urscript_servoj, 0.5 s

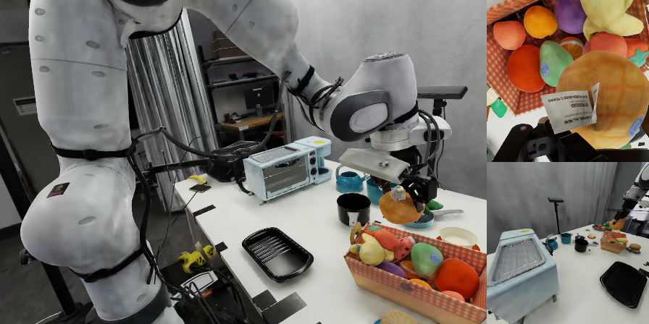R joints -11 14 -3 -126 11 154 -16, 594 -137 223, 23 2 -97, 10 99 4, 70. Camera 65 -426 554, 41 86 -31, 86 -48 -18
servoj([-0.1838, 0.2358, -0.0545, -2.2076, 0.1938, 2.6902, -0.2794])
rq_move(49)

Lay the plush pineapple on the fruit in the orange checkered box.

servoj([-0.4091, 0.3053, 0.0497, -2.2096, 0.4182, 2.7616, -0.9173])
rq_move(166)
